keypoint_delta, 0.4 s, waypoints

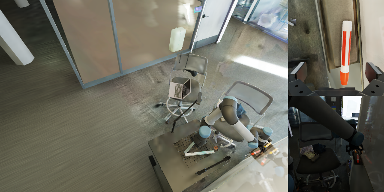R 1177 1537 533, 8 97 -24, 34 -25 -91, 85. Camera 1730, 0 78 63, 100 0 0

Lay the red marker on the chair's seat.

R499503498500500499500500499
